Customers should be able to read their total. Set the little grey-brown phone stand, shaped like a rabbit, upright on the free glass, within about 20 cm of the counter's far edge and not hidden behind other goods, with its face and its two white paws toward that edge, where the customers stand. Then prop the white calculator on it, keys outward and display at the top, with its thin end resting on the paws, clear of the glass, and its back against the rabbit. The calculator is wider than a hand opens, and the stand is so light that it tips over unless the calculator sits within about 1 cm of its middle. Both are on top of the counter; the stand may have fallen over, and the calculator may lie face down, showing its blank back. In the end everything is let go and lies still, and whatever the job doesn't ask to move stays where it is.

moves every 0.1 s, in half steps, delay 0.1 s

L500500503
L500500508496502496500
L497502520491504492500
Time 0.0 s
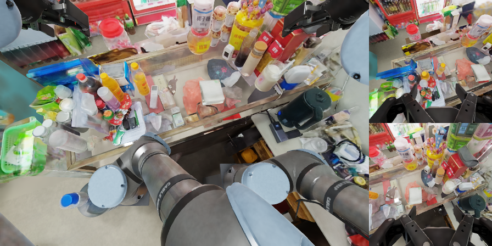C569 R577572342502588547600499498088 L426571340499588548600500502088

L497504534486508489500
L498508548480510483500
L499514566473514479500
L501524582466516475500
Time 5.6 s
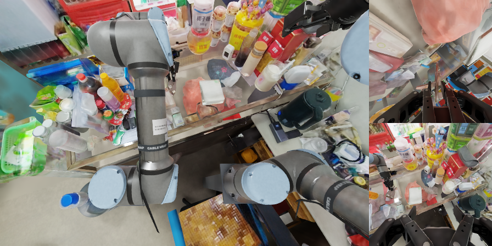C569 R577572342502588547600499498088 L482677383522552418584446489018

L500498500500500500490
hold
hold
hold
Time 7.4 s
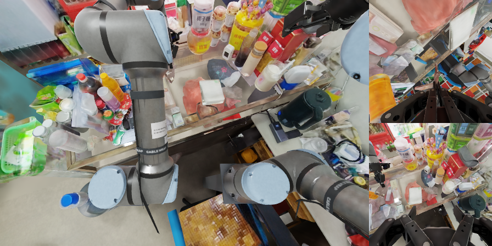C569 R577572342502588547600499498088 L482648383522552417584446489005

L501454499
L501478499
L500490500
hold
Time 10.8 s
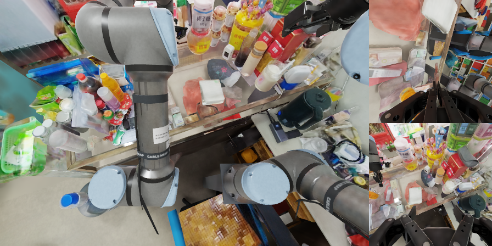C569 R577572342502588547600499498088 L478650385500564423536428441005

L478536520511584455495
L479534521508588455495
L479534524505590455495
L479532527504592456495
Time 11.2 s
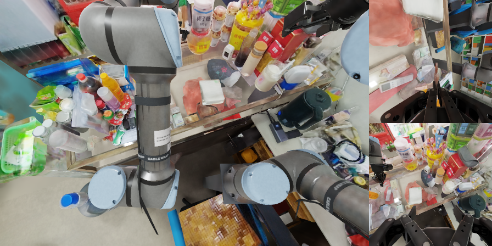C569 R577572342502588547600499498088 L476655387487569429500428430005

L480530528501594456495
L480526531498596459495
L483524534495596462495
L485520536494598463495
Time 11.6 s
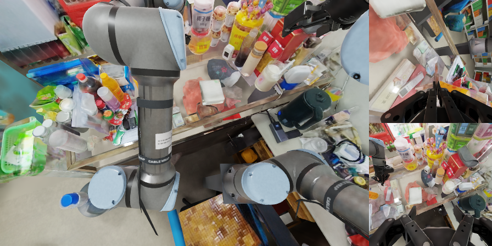C569 R577572342502588547600499498088 L473659391472574438456433440005

L485518536491598466495
L486516537488596469495
L486512537486596472495
L488508538484594476495
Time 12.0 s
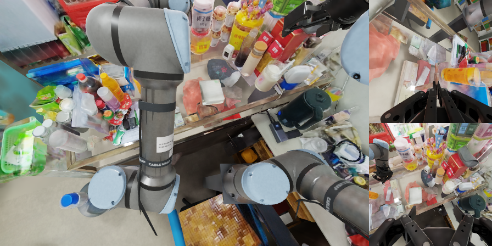C569 R577572342502588547600499498088 L472661395462576448430439463005

L490506538481594479495
L492502537480592483495
L495500537477588486495
L495498537477584489495
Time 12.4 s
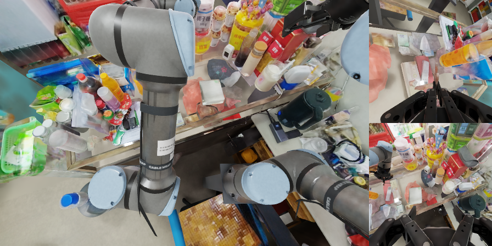C569 R577572342502588547600499498088 L470662399451577460416445498005

L496494535476582490495
L497492534476578493495
L497490531476574496495
L500490528477568497495
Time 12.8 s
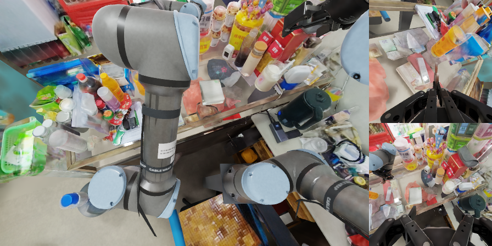C569 R577572342502588547600499498088 L470662404441576472420451536005

L500488525476564499495
L502488524477558500495
L502488521479554502495
L502488518480548503495
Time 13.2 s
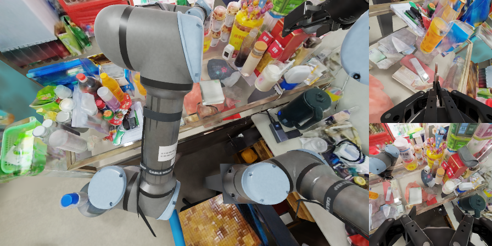C569 R577572342502588547600499498088 L470661407436574480431456557005

L502488516483542503495
L502488516486536503495
L502490513489530503496
L502490510490524502496
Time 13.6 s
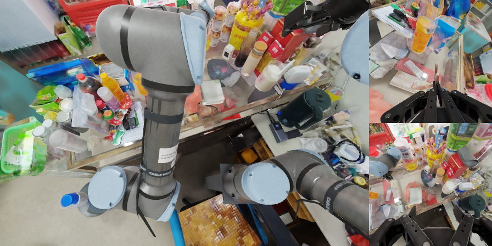C569 R577572342502588547600499498088 L470660409432572487444460573005

L500492506493516501496
L500494503496510501496
L499496501499506501496
hold
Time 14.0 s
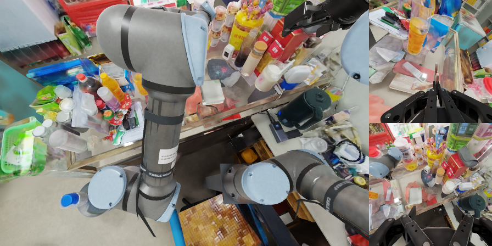C569 R577572342502588547600499498088 L471659410431572490449462577005

hold
hold
hold
hold
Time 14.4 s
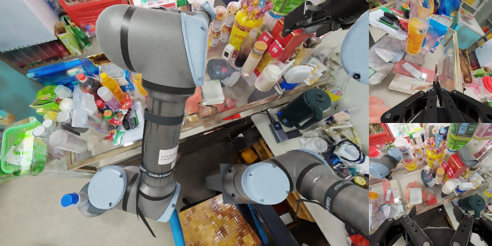C569 R577572342502588547600499498088 L470659410430571490450462578005

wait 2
L501510507
L503520514
L504528521
L504526521
L504530524
L503532525
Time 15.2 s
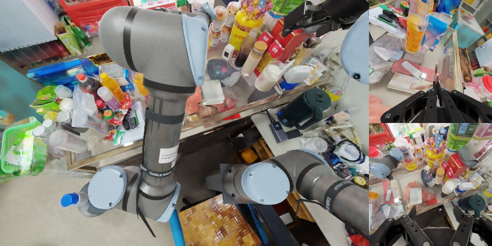C569 R577572342502588547600499498088 L471661412430571491450462578005

L503536528
L503530523
L500524517
L500518511
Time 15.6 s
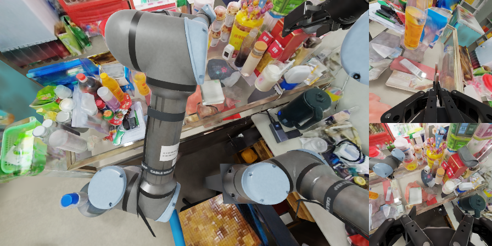C569 R577572342502588547600499498088 L471664415430571491450462578005

L499516507
L500514506
L499514504
L499512504
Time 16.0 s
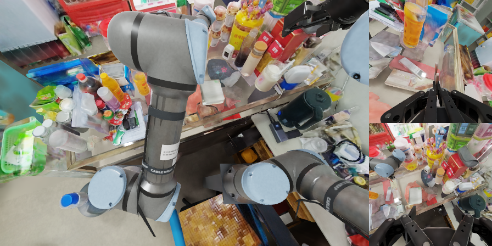C569 R577572342502588547600499498088 L472666416430571491450462578005

L499510504
L499508504
L497506503497500500538
L497504503497500500538
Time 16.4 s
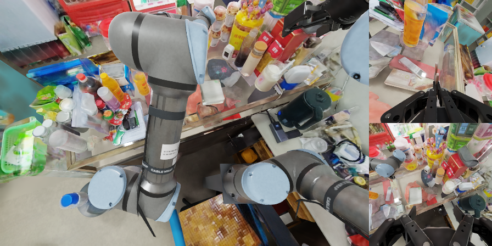C569 R577572342502588547600499498088 L472667416430571491450462578005

L499504501497500500538
L499504501500500500538
L500504500500500500530
L500502500500500500514
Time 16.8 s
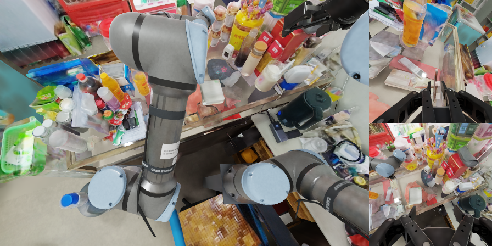C569 R577572342502588547600499498088 L471667416430571490451462578035

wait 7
L515460490
L531420480
L546382473
L558356467
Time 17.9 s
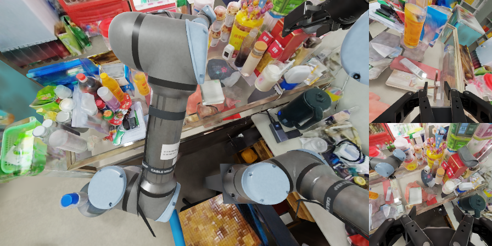C569 R577572342502588547600499498088 L473664415430571490451463579042

L560344464
L565338463
L549374470
L534412480
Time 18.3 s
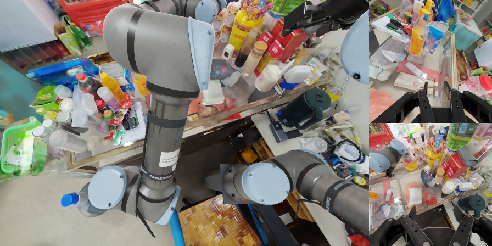C569 R577572342502588547600499498088 L480647411430571490451463579042

L520448488
L511472494
L507484499
L503492500
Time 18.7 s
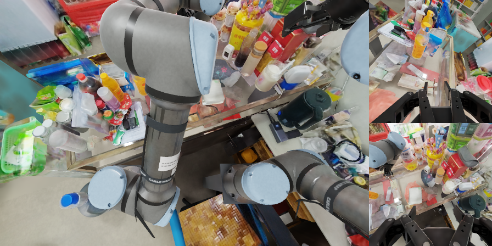C569 R577572342502588547600499498088 L483639409430571490451463578042

hold
hold
L499504501
L499504501
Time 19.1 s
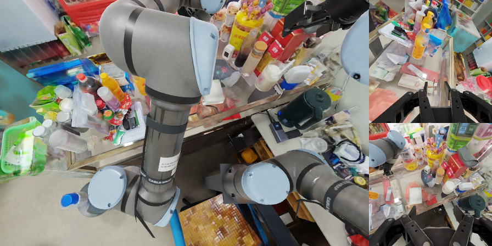C569 R577572342502588547600499498088 L483638409430571490451462578042

L499504501
L499504501
L499504499
L499504499
L499504499
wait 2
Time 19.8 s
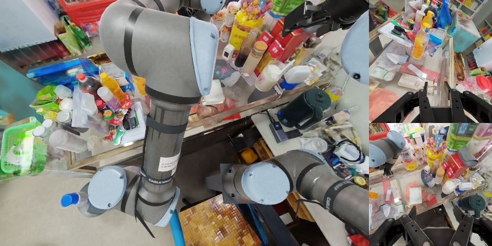C569 R577572342502588547600499498088 L483638409430571490451462578042

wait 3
L494502500501496499500
L479510499503484494500
L453522496504466487500
L428536494505442480500
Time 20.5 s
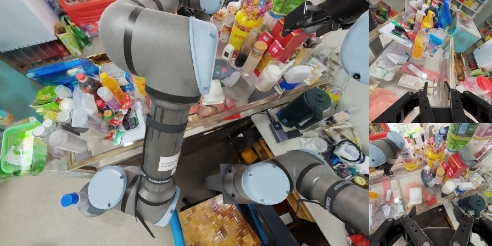C569 R577572342502588547600499498088 L481639409432572488447463576042

L401548490507418473500
L381554487508394469500
L366556486510374465500
L357552486508354463500
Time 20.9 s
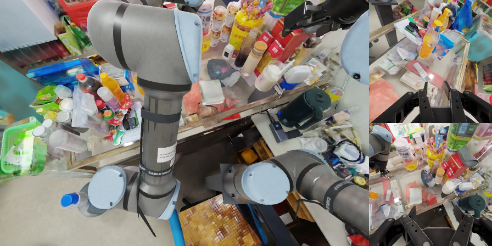C569 R577572342502588547600499498088 L471644408445578471424467556042

L353542490505340463500
L350528499501328465500
L350510510494320466500
L347492524487318468500
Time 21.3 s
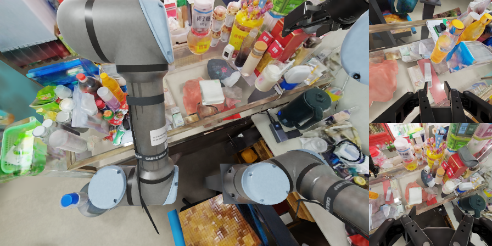C569 R577572342502588547600499498088 L453650406484585450402480497042

L345476535483320469500
L341462545478326468500
L341452551476338468500
L344448554474354469500
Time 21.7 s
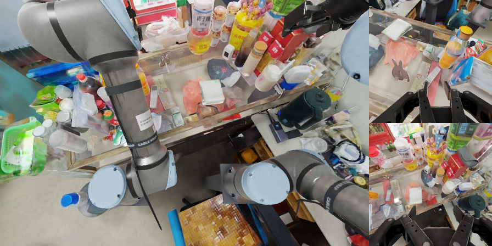C569 R577572342502588547600499498088 L435649409535581452428490431042

L353448549477374472500
L373454544480398475500
L401462532484426482500
L435474520490452487500
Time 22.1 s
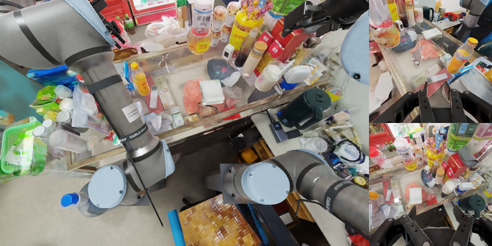C569 R577572342502588547600499498088 L417643415565571473473487404042

L462484513494472492500
L480492509499486496500
L492496506499494499500
L496496504
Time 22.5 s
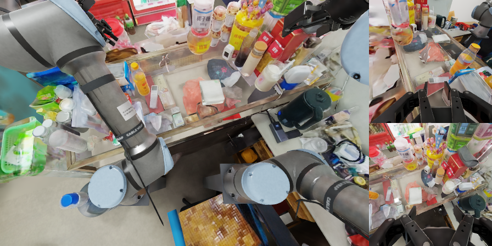C569 R577572342502588547600499498088 L411641417572567481488485402042

hold
hold
hold
hold
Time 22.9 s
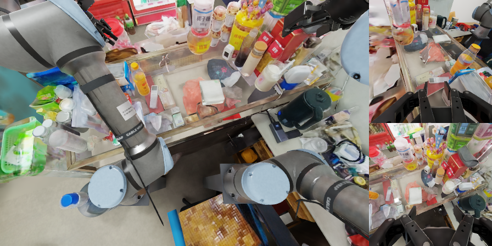C569 R577572342502588547600499498088 L411640417572567481489485402042

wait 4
R499502504499496499500
R496504507499492496500
R492508514499486493500
R487510521497482492500
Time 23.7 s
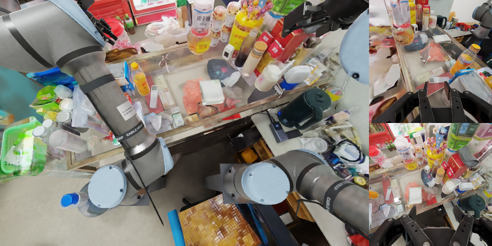C569 R577573343502588547600498499088 L411640417572567481489485402042

R485514527496476487500
R481520534494470486500
R478522540494464483500
R475528545491458480500
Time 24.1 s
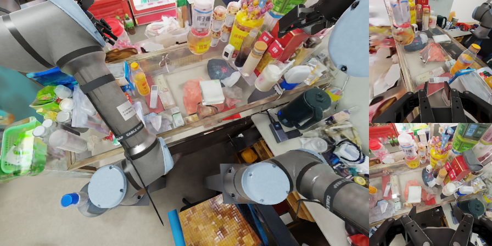C569 R576574346502589546599493509088 L411640417572567481488485402042

R471532550491452477500
R468536555490448476500
R465540558491442475500
R462546561490438473500
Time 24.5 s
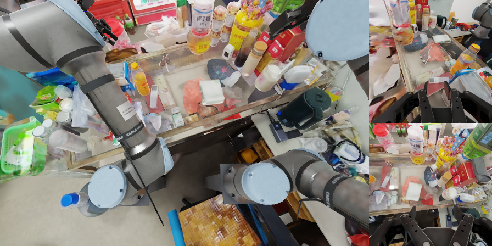C569 R572578351502590543595485528088 L411640417572567481488485402042

R461550565490434473500
R458556568488430472500
R457562570488426472500
R455568571487424470500
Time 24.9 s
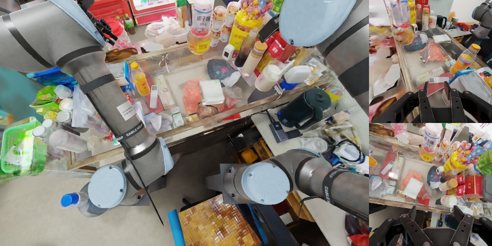C569 R568584359501592539582477553088 L411640417572567481488485402042

R453572571487420470500
R453578571487418470500
R451582573486414472500
R450588571486412472500
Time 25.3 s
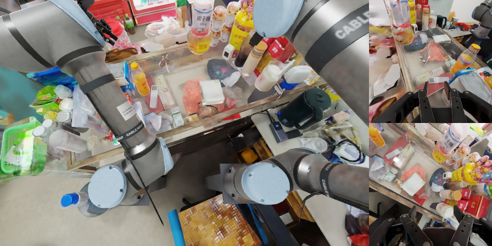C569 R563593367501594534557472577088 L411640417572567481488485402042

R451592570487410473500
R450598568486408475500
R451602567486408475500
R451606564487408476500
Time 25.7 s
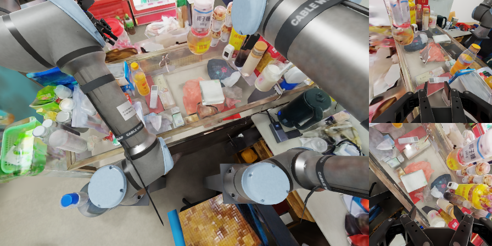C569 R556605377500596528516473595088 L411640417572567481488485402042

R451608561486406478500
R452612557486406478500
R454614553486406480500
R455616551486406480500
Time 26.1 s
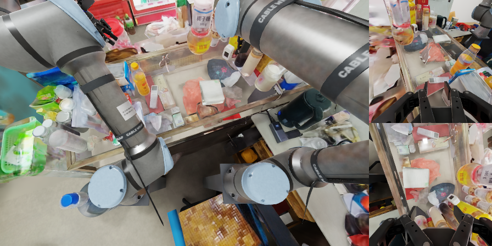C569 R551617383500597523481478596088 L411640417572567481488485402042

R457618547486408483500
R458618543487408485500
R459620539487410487500
R462618536487412487500
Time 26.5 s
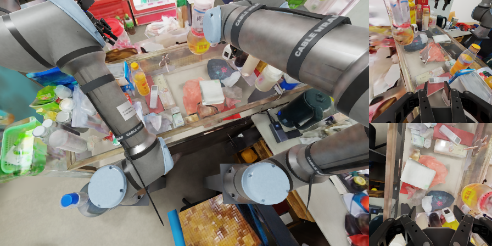C569 R546632390500599516441487580088 L411640417572567481488485402042

R464618531489414489500
R466616529487418490500
R468612524489420492500
R469610520489424492500
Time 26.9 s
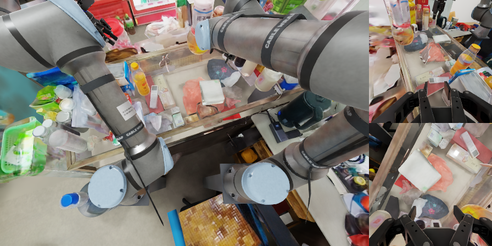C569 R542645393500599511419493558088 L411640417572567481488485402042

R472606517489428494500
R475600514490432496500
R477594512490436496500
R479588507491440497500
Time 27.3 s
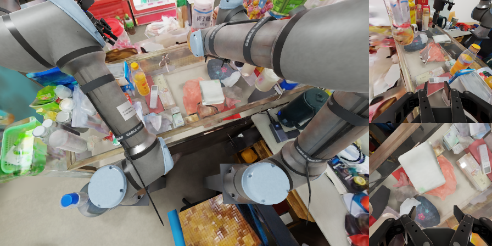C569 R539658395500600506405498531088 L411640417572567481488485402042

R480582506491444497500
R483574503493450499500
R486566503493456499500
R487558502494462500500
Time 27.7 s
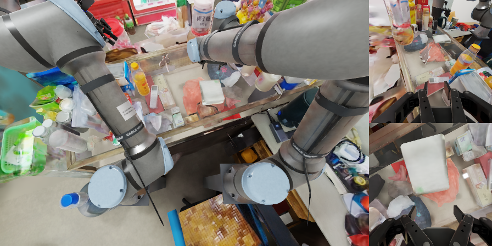C569 R537668396500600503400500507088 L411640417572567481488485402042

R490548502496468499500
R492538503497476500500
R493528501497482500500
R496518501499490501500
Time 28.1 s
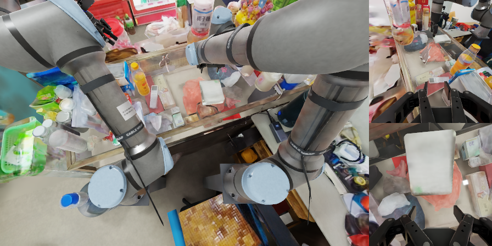C569 R536674396500600501400500492088 L411640417572567481488485402042

R496510501500494500500
R497506500
hold
hold
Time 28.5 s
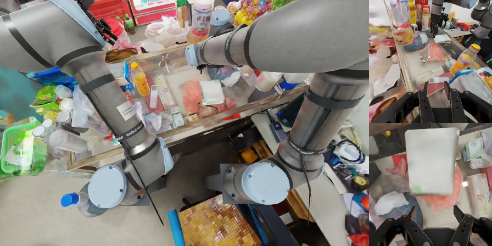C569 R535675396500600501400500490088 L411640417572567481488485402042

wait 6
R501506501
R504514501
R504522501
R507528501
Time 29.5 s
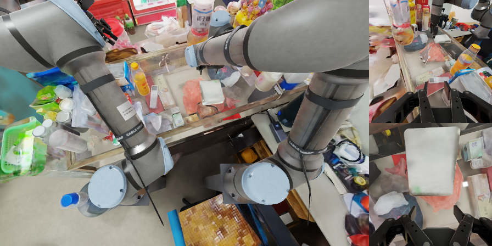C569 R535676396500600501401500490088 L411640417572567481488485402042

R507530501
R507524501
R504522501
R503520500
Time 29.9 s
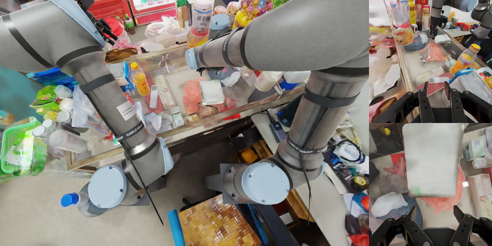C569 R536680396500600501401500490088 L411640417572567481488485402042

R501518501
R501518501
R501518501
R503520500
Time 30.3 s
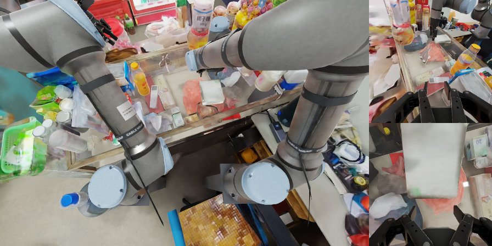C569 R536682397500600501401500490088 L411640417572567481488485402042

R503520500
R503520500
R503520500
R501520501
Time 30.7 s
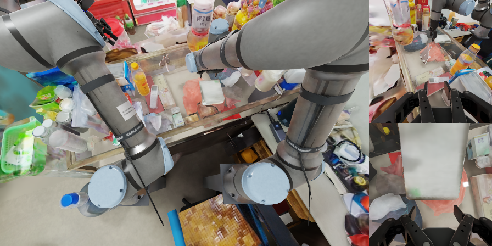C569 R536684397500600501401500490088 L411640417572567481488485402042

R501520501
R500520500
R501514493
R503510483
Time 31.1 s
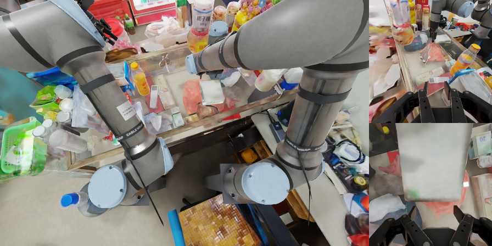C569 R536687397500600501401500490088 L411640417572567481488485402042

R504506476
R500502472499496501500
R494498472500492500500
R491496472500488500500
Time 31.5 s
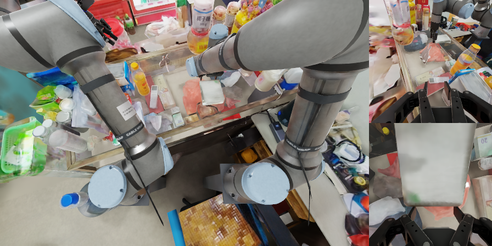C569 R536688394500600500401500489088 L411640417572567481488485402042

R490496470500484500500
R488496469500482500500
R488496469500482500500
R488496475501484501500
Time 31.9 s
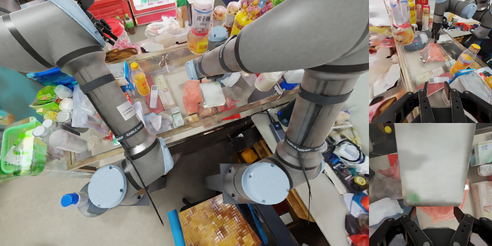C569 R535688390500600500401500484088 L411640417572567481488485402042

R490496476501484501500
R491496475501484501500
R491496472500484500500
R490496470500482500500
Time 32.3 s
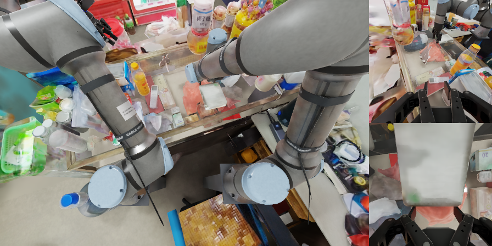C569 R534688387500600500403500477088 L411640417572567481488485402042

R491496469500482500500
R491496469500482500500
R493496473501484501500
R494496475501484501500
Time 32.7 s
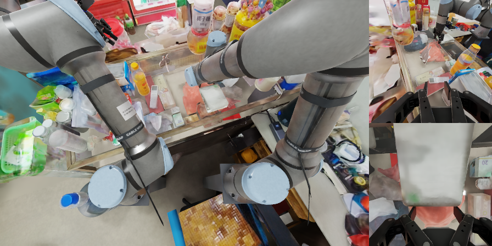C569 R533688383500600500405500470088 L411640417572567481488485402042

R494496475501484501500
R494496472500484500500
R495496470500484500500
R494496469500484500500
